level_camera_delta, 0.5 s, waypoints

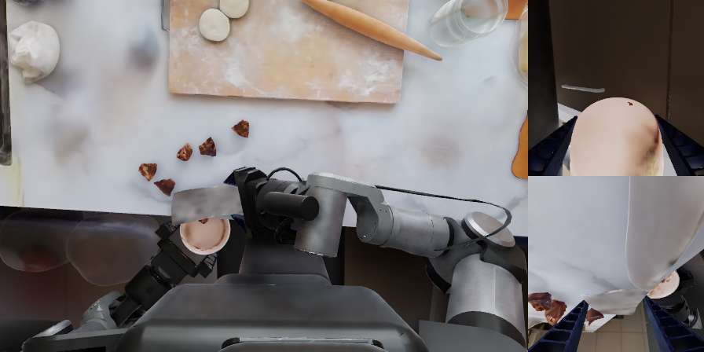R -95 825 -167, -53 85 -7, 19 4 -98, 72. L -172 937 -261, 66 31 69, -72 0 69, 98. Camera 849, -3 99 -14, 100 3 0

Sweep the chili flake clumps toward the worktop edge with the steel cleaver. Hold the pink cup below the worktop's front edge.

R548458584523522498460 L500500500500500500459
